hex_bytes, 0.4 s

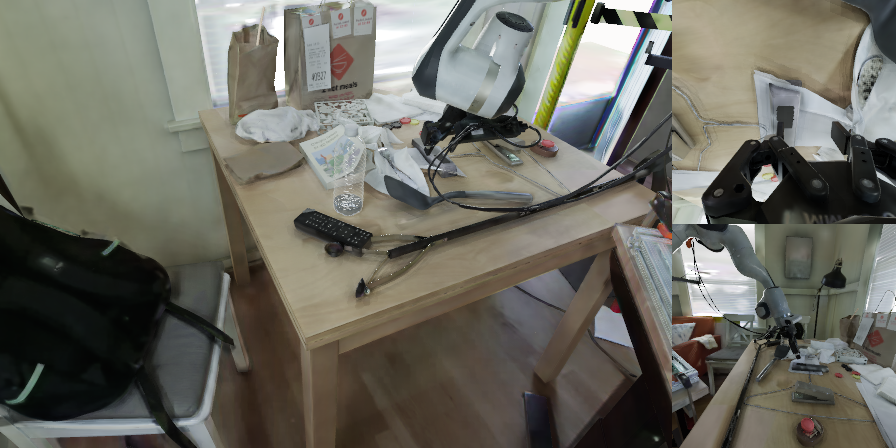R 255 492 889, -14 92 37, -95 -2 -30, 60. Camera 557, 1 63 77, 100 -2 0

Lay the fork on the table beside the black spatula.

700A068207E4A1E770539
